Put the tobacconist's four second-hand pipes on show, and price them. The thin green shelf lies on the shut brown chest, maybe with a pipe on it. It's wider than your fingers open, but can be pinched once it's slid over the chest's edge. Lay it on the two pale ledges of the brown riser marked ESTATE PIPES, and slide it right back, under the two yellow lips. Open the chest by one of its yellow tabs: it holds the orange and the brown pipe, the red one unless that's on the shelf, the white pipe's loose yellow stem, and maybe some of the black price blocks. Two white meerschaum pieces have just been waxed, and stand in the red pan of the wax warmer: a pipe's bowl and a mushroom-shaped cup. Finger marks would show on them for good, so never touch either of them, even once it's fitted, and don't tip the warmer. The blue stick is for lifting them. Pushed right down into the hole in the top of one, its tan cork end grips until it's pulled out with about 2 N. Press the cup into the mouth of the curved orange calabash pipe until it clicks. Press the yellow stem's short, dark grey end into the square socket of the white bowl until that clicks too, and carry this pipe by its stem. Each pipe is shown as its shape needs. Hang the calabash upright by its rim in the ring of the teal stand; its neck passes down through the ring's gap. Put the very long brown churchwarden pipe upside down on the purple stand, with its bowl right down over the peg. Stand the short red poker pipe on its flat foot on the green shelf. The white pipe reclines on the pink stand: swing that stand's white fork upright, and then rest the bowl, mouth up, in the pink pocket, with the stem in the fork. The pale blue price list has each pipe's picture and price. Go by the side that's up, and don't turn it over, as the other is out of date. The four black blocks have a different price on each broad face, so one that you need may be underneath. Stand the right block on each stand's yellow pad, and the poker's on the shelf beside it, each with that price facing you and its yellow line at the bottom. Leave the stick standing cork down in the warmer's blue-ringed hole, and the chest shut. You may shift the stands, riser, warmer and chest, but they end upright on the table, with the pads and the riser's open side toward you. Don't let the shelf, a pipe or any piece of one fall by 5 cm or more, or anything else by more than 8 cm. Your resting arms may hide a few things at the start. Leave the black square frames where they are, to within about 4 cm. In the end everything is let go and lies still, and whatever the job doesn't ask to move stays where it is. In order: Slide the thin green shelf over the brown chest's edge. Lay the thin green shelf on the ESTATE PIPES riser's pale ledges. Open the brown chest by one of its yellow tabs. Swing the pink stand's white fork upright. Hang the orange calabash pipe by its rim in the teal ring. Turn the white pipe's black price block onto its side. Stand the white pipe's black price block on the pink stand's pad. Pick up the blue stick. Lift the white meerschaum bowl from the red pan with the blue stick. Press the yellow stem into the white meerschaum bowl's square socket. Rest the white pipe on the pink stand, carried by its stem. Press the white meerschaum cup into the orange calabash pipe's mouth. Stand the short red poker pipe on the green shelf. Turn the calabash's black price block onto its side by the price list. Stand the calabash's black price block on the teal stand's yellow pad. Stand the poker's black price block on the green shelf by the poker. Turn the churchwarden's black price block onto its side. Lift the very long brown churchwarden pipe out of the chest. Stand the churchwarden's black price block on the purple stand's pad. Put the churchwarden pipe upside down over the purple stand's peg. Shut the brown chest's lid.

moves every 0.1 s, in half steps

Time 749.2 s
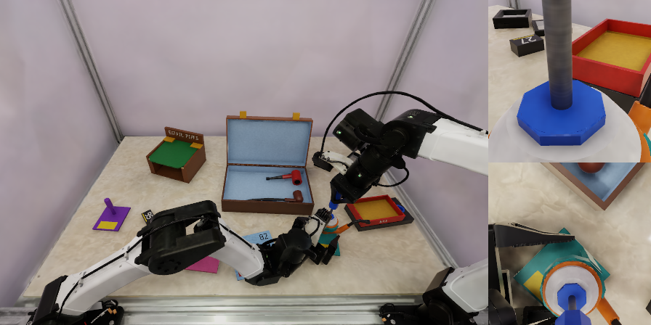C540 R559613354483596523577499564020 L562648354575513565565500424077

R508510493 L501492498
R508508493 L500494500
R508510493 L500494500
R508510493 L500494500
R508508493 L500494500
R508508493 L500494500
R506510492 L501494498
R508510493 L501494498
R508508493 L501494498501500498495
R508508493 L501494498501500498495
R508510493 L501494498501500498494
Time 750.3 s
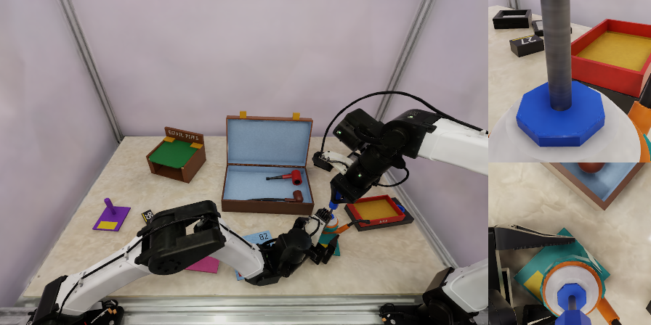C540 R559614354483596523577499564020 L562648354575513565565500424072

R508508493 L501494498501500498494
R508508493 L501496498501500498494
R508508493 L501496498501500498494
R508510493 L501496498499500497494
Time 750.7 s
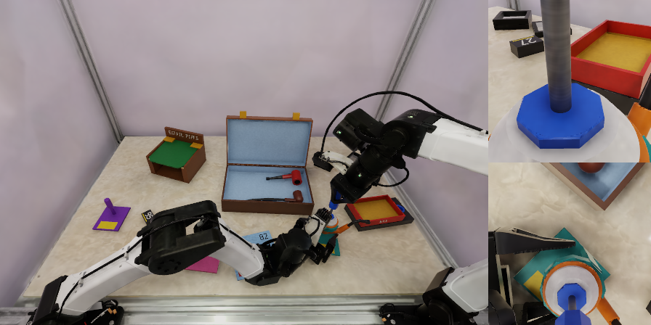C540 R559614354483596522577499564020 L562647354575513565565500424064

R508508493 L501496498500500500494
R508508493 L500498500500500500494
R508510493 L500498500500500500494
R508508493 L499498502500500500494
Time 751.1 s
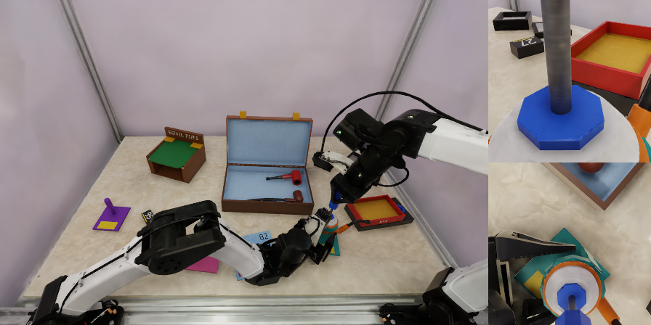C540 R559614354483596522577499564020 L562647354575513565565500424056

R508508493 L500498500500500500494
R508508493 L500498500500500500494
R508508493 L501498498500500500494
R508508493 L500498500500500500494
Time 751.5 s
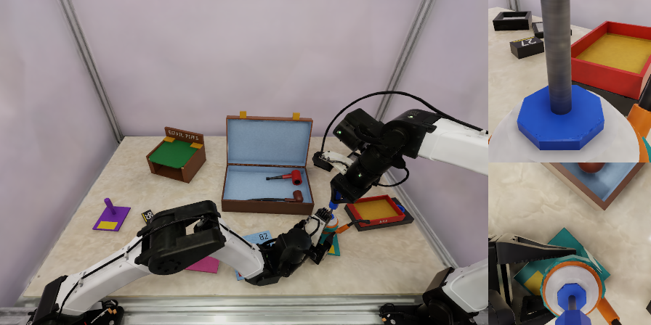C540 R559614354483596522577499564020 L562647354575513565565500424048

R508508493 L500498500500500500494
R508508493 L499498502500500500495
R508508493
R508508493
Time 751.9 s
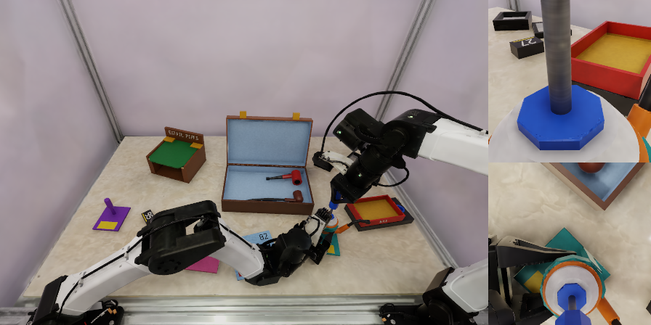C540 R559614354483596522577499564020 L562647354575513565565500424042

R508508493
R508510493
R508508493 L501498498500500500495
R510510494 L500498500500500500495
R510508494 L500498500500500500494
R508508493 L500498500500500500494
